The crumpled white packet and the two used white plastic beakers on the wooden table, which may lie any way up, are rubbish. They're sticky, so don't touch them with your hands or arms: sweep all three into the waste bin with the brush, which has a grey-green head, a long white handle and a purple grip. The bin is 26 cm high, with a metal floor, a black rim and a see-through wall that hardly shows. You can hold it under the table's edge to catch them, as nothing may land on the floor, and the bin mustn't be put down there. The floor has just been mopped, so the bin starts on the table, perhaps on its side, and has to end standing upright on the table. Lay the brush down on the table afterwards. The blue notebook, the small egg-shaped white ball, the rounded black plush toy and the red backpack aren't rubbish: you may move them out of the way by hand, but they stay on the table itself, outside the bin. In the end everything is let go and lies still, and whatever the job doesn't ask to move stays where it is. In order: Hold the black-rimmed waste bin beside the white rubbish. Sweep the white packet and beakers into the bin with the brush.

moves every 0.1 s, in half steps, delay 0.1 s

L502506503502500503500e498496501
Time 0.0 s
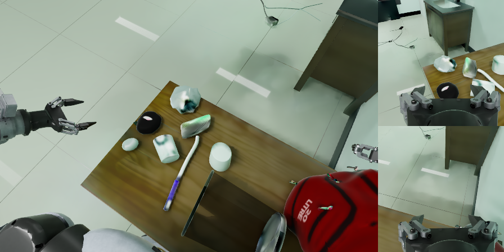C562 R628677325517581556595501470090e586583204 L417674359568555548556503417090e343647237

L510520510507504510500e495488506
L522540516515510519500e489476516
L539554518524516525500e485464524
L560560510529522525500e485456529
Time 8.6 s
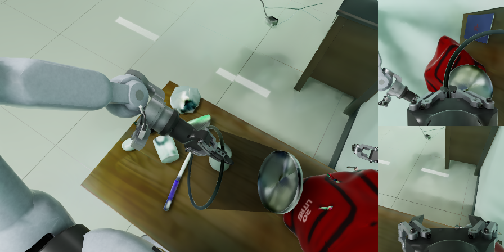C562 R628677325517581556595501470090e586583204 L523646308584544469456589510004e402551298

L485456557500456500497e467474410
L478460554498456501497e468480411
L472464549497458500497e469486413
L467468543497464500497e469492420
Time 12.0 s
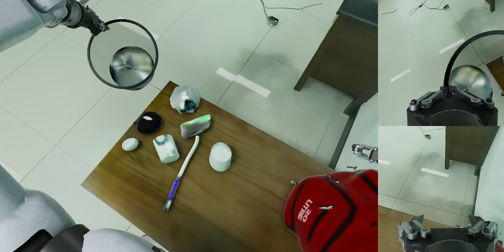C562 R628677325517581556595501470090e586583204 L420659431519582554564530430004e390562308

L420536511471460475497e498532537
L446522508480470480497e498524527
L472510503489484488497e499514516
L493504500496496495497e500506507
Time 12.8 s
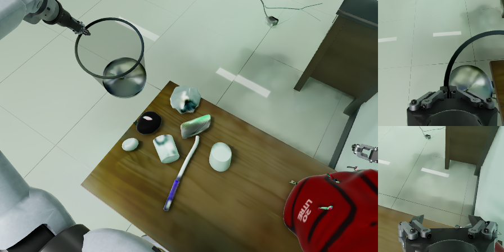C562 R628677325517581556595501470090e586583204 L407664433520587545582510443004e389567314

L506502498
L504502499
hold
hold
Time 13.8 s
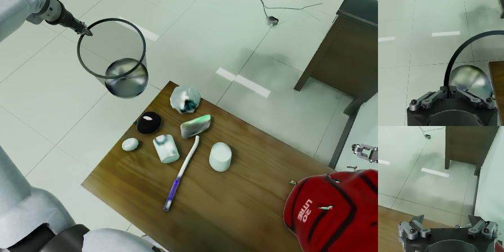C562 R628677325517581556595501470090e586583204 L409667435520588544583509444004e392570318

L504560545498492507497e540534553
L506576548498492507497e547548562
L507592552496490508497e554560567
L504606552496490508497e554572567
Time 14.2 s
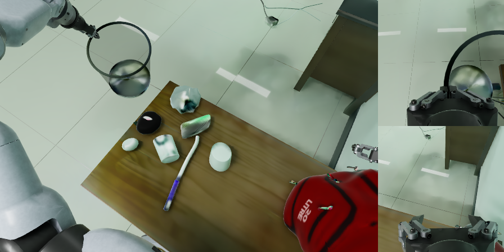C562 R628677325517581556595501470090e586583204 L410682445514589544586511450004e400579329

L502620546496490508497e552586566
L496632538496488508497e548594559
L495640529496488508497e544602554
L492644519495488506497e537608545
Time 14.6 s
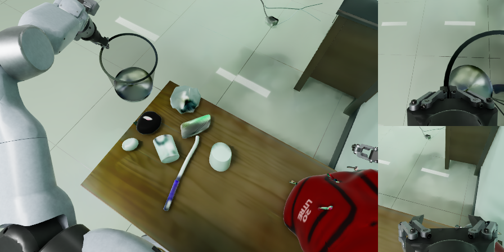C562 R628677325517581556595501470090e586583204 L411707453507590542589513457004e410596340

L485644507495488506497e529608535
L478638497495488506497e524604525
L474626489495490506497e518598517
L475610487496492505497e512586509
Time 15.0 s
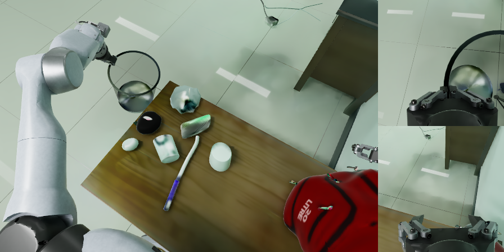C562 R628677325517581556595501470090e586583204 L409735453501592539592514464004e415616346

L475590487498492504497e506572505
L478566487498494504497e504554502
L484538492e503532500
L493514498e500514500
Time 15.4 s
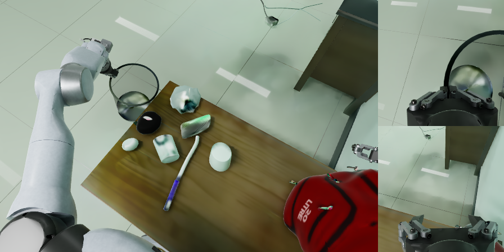C562 R628677325517581556595501470090e586583204 L405749450498593537593516468004e416627347

L497502502
L497498502
L493498500
L494500499
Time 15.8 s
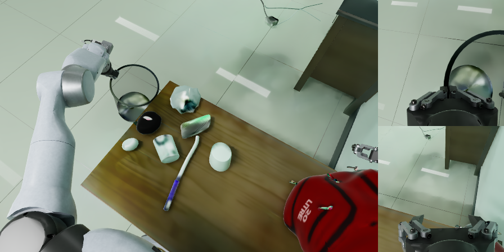C562 R628677325517581556595501470090e586583204 L405750450498593538593516467004e416628347

L494500499
L494500499
L494500499
L496500501
L497500500
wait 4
L520532477495490486497e492512499
L557586436487472462497e474534495
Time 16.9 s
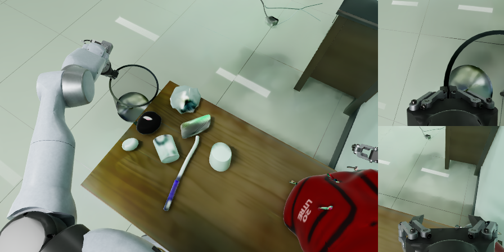C562 R628677325517581556595501470090e586583204 L406751450499593537594513470004e415630347

L569600422484468457497e468540494
L541558451490484477497e482522496
L510514487498496494497
L502498503
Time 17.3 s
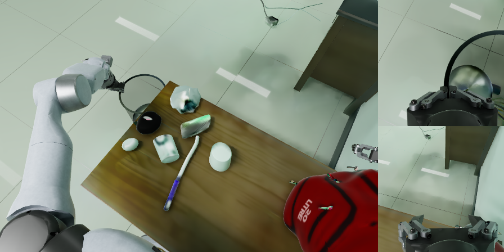C562 R628677325517581556595501470090e586583204 L414764440511594532598494483004e412634347

hold
L506500501
L506500498
L504500499
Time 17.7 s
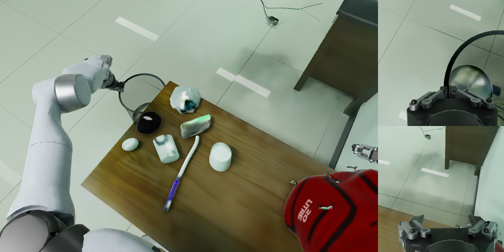C562 R628677325517581556595501470090e586583204 L414763440512594532598494483004e411634346

hold
hold
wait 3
R471502505501500502460
R440506510503498500460
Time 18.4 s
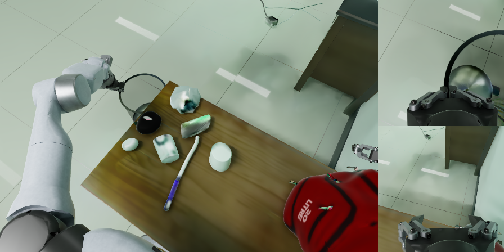C562 R627677325517581556595501469080e586582204 L414763440512594532598493483004e411634346

R421506515504496502470e482472506
R443504511502498503489e480468513
R449506506
R440508508503498500500
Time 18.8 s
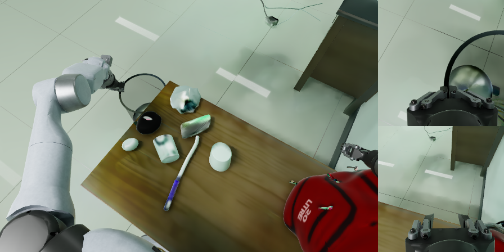C562 R615678327516580557595503469050e583578205 L414763440512594532598493483004e411634346

R421508512
R443504508e484478512
R443504511503498500500e482476516
R437506510503498500500
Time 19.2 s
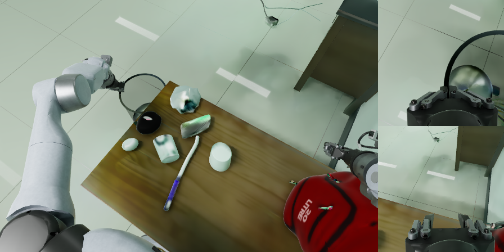C562 R603679330515579560596504471050e581576207 L414763440512594532598493483004e411634346

R423512508501496502500
R444504510
R443504508501498502500
R436506511504498502500
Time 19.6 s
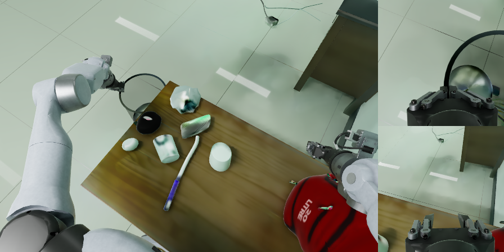C562 R591681332514578561596505471050e580574209 L414763440512594532598493483004e411634346

R420510513504496502500
R444510505
R444512505501496502500
R436514508
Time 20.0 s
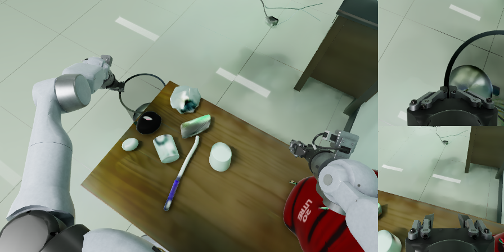C562 R580681334512576563596507473050e579573212 L414763440512594532598493483004e411634346

R420520508502496503500
R442514504
R446518501
R435518507503498500500
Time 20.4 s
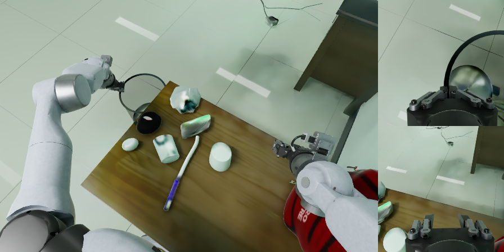C562 R568684335511575565596508474050e578573216 L414763440512594532598493483004e411634346

R419524506504496502500e505516534
R446520501e510520520
R444520502501498504500
R436520506504498502500
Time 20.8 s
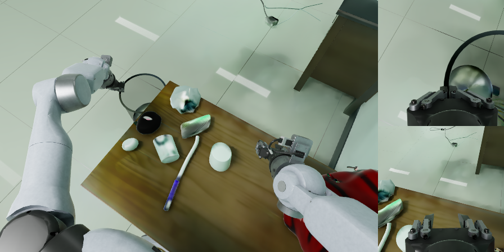C562 R556687337509574567596510475050e578575222 L414763440512594532598493483004e411634346

R423528501
R445522497501496502500
R446522501e511528527
R438528502502498503500e509536538
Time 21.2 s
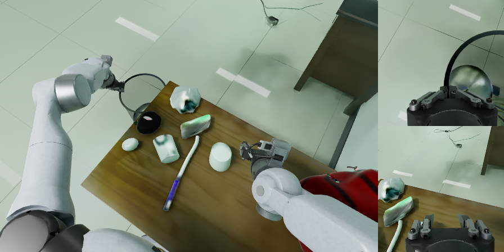C562 R545691338509572568597510477050e577578230 L414763440512594532598493483004e411634346

R423532501504496505500
R446524498
R446524498501496502500
R441528502504498502500e495534546
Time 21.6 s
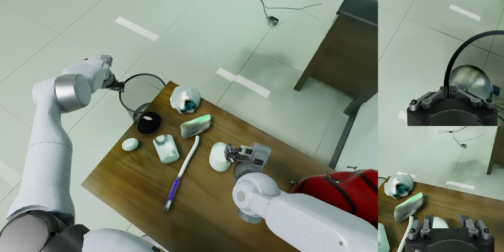C562 R534696338506571570597513478050e577583238 L414763440512594532598493483004e411634346

R426536499504496502500e495542556
R448526497
R446524498501496502500
R441526502504498502500
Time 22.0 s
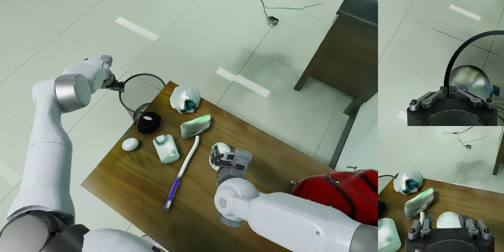C562 R523701339505569572597515480050e576590247 L414763440512594532598493483004e411634346

R427534500e485550557
R449524499501498502500e498546534
R450528503504498505500
R448538504505498504500
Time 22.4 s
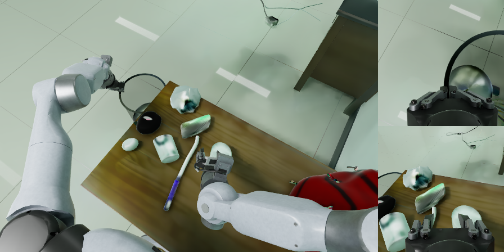C562 R511707339503567574597517481050e573598256 L414763440512594532598493483004e411634346

R441546502
R461534502e504570525
R474532505503498500500e519580508
R481536505
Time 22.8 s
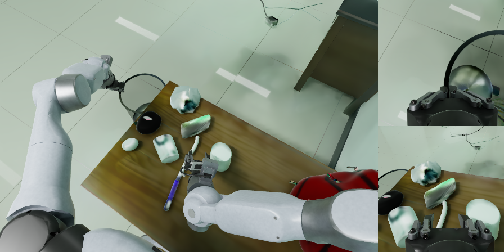C562 R502714340501565576597517484050e570608263 L414763440512594532598493483004e411634346

R484536502
R488528504e510558500
R492524503501500502500e520566490
R494520502
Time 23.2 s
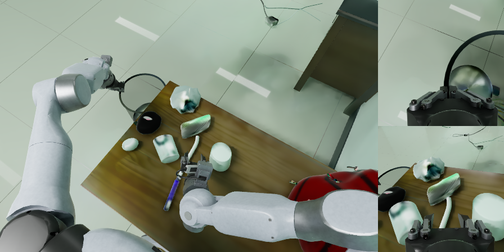C562 R499720340500565576597518485050e572619264 L414763440512594532598493483004e411634346

R494516502
R492512503e511544492
R492514503e513552488
R496516501501500502500
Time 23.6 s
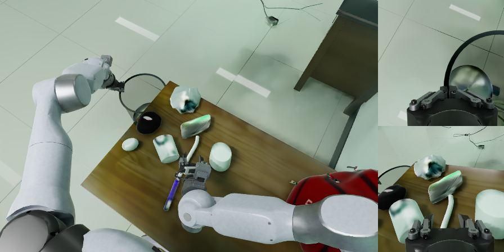C562 R498723341500565576597519485050e573626263 L414763440512594532598493483004e411634346

R497508502
R500506500
Re504512495
Re504510495
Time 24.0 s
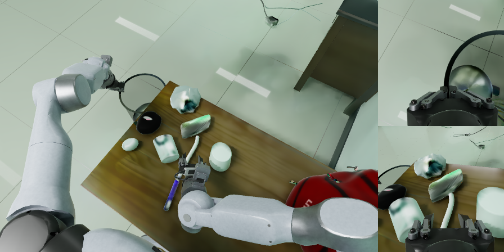C562 R497724341499564577597519485050e574629263 L414763440512594532598493483004e411634346

hold
hold
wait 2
R502528509504502499500
R501558514510502500500
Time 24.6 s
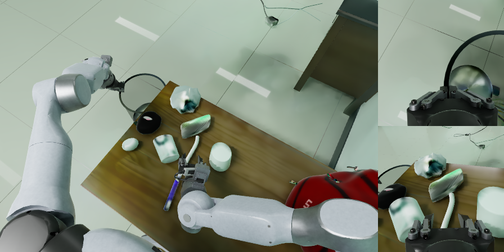C562 R498724342500562578597519485050e574633263 L414763440512594532598493483004e411634346

R499558506506502498500
R499558506506502498500e488562501
R497560515512500499500e486574498
R501560504506502498500
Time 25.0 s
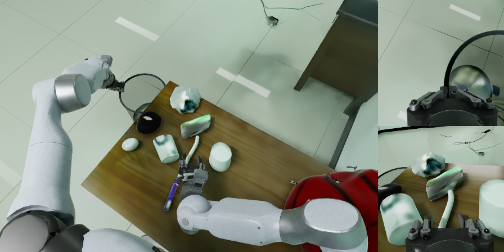C562 R498736345501557582597520485050e571642264 L414763440512594532598493483004e411634346

R500530500502500499460
R496506501500500500460e499512498
R502504499500500500461
R505506496499500498478
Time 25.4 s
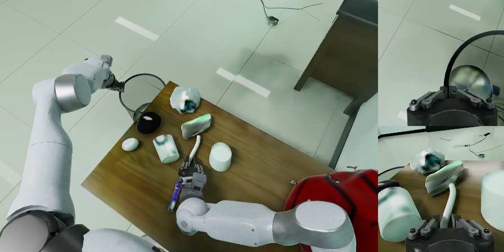C562 R497739346501555583597520485023e570647264 L414763440512594532598493483004e411634346

R504508495499500498478
R502508496499500498478
R502506496
R502506496
R508482501494500495490
R514460505487500490490
R511438512487500490490
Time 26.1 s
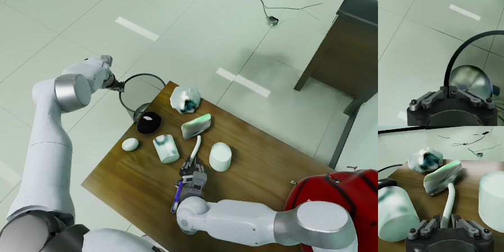C562 R500738344505561579598514483021e571644264 L414763440512594532598493483004e411634346

R504422522492498493490
R497444520
R495468514
R494488505
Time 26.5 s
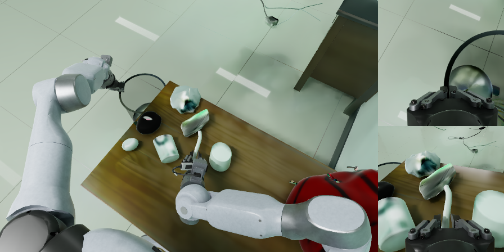C562 R501730347507564576598510483020e571636265 L414763440512594532598493483004e411634346

R494488505
R494488505
R494488505
R496488505
R496492505
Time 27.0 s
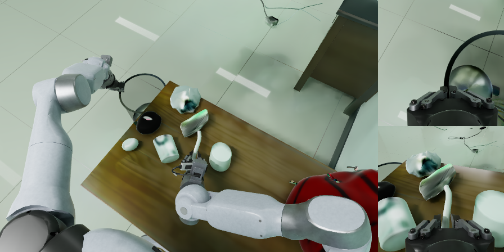C562 R501729347506564577598510483020e572636265 L414763440512594532598493483004e411634346

R497494502
R497496502
hold
hold
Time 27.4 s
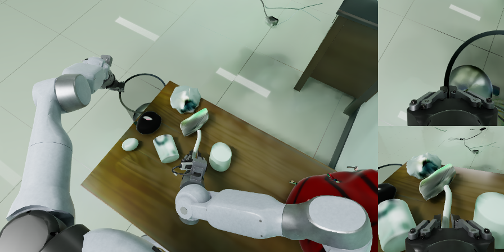C562 R501728347506563577598510483020e572634265 L414763440512594532598493483004e411634346

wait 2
R517476502490492490490
R532450506481486482490
R545428516481484482490
R544432514481482482490e522426473
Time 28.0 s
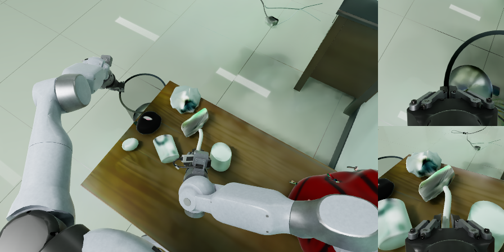C562 R505721348506571570600499492020e574625263 L414763440512594532598493483004e411634346

R551442521483480481490e521440469
R555452529484478482490
R563474543490478487490
R566492553494476492490
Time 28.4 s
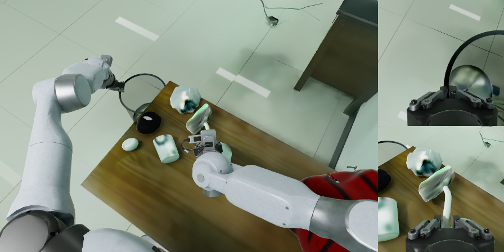C562 R513712353502578563599488512019e577614258 L414763440512594532598493483004e411634346

R559506538495484494490
R556512540499486496490
R548520544500480500490
R558524544499484498490
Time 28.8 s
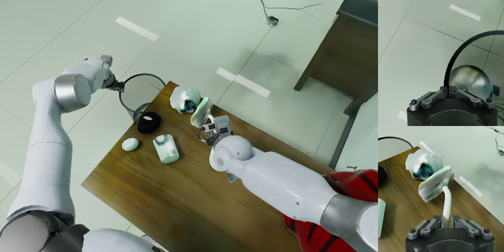C562 R522713362494579561595486528019e578611255 L414763440512594532598493483004e411634346

R545520526499492498490
R531516521500494500490
R525518519498490501490
R531516521499492498490e492496509
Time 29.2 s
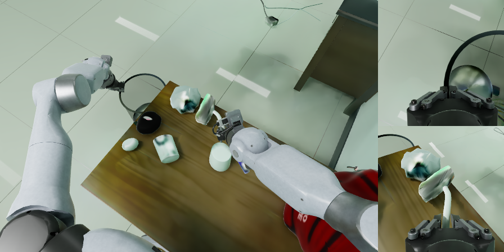C562 R528716367489579561592486536019e579612255 L414763440512594532598493483004e411634346

R526514518499494498490e490494510
R519510515499494498490
R518506514
R517506512500496500490
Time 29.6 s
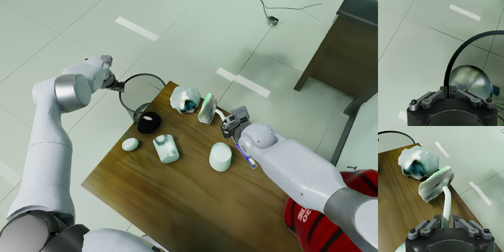C562 R532718370487579560591486539019e578611257 L414763440512594532598493483004e411634346

R513508510
R516510511500498500490
R510512507500496500490
R507510502
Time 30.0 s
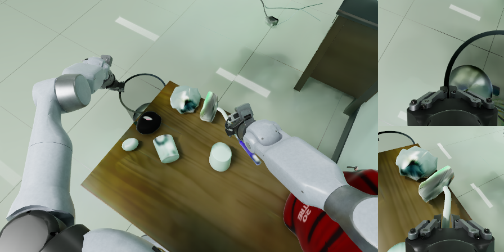C562 R533718372484579559589486543019e577612257 L414763440512594532598493483004e411634346

R506508501
R502506499
R502506499
R500506497
R500506497
R502504499
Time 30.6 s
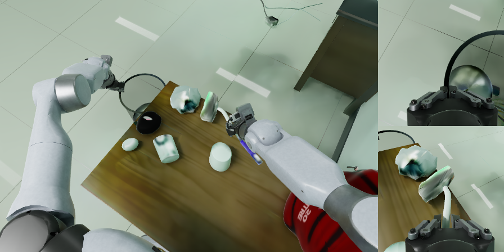C562 R534719372484579559589486543019e577612257 L414763440512594532598493483004e411634346

hold
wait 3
R471498512501504504490
R443496521503508510490
R448496517502504509490
